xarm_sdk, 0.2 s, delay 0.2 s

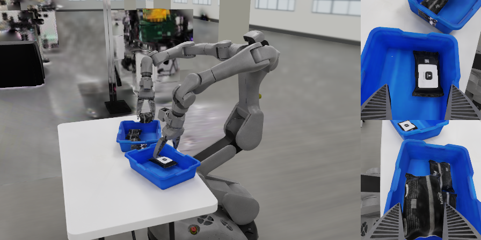R 297 -188 122, 16 50 -85, 98 -15 9, 80. L 303 259 103, 14 -38 -92, -90 -43 4, 116. Base. Camera 694 1705 808, -29 -89 -34, -95 31 0
right.set_servo_cartesian([296.8, -188.5, 122.4, 173.9, -31.4, 84.4])
right.set_gripper_position(563)
left.set_servo_cartesian([302.8, 259.0, 103.2, 177.3, -23.6, -63.1])
left.set_gripper_position(820)
base.move(0.0, 0.0, 0.0)

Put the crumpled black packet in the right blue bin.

right.set_servo_cartesian([294.6, -187.3, 66.8, 172.8, -33.2, 89.9])
right.set_gripper_position(531)
left.set_servo_cartesian([307.7, 241.8, 52.3, 177.3, -22.6, -62.0])
left.set_gripper_position(832)
base.move(-0.1, 0.1, 0.0)
